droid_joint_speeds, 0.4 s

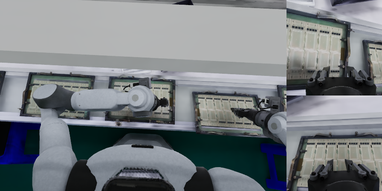R joints -21 -23 -42 122 104 -34 2, 303 -441 135, 36 10 -93, 3 -100 -9, 31. L joints 6 -63 44 -123 -145 -5 -86, 305 -85 145, 15 -35 -92, 10 -92 37, 44. Camera 123 -2 1022, 25 1 -97, 5 -100 0

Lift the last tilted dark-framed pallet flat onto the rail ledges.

[-0.43, -0.06, 0.03, -0.60, -0.37, 0.40, -0.63, 0.67, -0.04, -0.69, 0.25, 0.59, 0.10, -0.21, 0.19, 0.50]
